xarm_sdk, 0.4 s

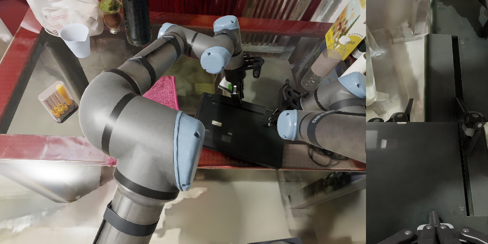R 449 -375 46, 17 39 -90, 92 -39 0, 0. L 567 -309 34, -31 -33 -89, -91 39 17, 53. Camera 67 14 762, 50 -10 -86, -11 -99 6
right.set_servo_cartesian([448.9, -375.5, 46.2, 179.7, -25.3, 67.1])
right.set_gripper_position(0)
left.set_servo_cartesian([566.8, -308.6, 33.8, 169.0, -24.5, -108.5])
left.set_gripper_position(517)

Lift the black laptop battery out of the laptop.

right.set_servo_cartesian([448.0, -375.6, 44.2, 180.0, -25.2, 67.0])
right.set_gripper_position(2)
left.set_servo_cartesian([569.0, -308.9, 35.4, 170.3, -24.6, -109.0])
left.set_gripper_position(435)
